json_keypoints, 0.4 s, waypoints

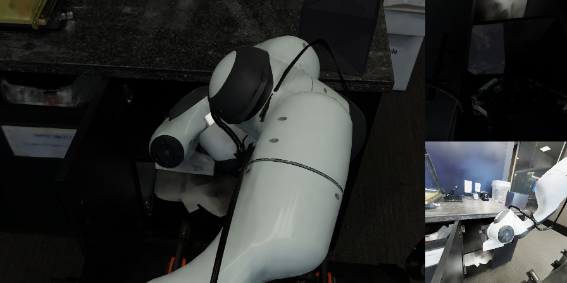R 741 189 202, 82 0 -58, 0 100 0, 22. Camera -194 -9 1245, 63 11 -77, 15 -99 -1
{"arm": {"points": [643.0, 189.8, 271.1, 741.1, 168.2, 202.2, 741.2, 210.6, 202.0]}}

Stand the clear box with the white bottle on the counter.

{"arm": {"points": [688.7, 180.8, 226.6, 788.0, 164.0, 158.1, 786.1, 205.7, 157.7]}}
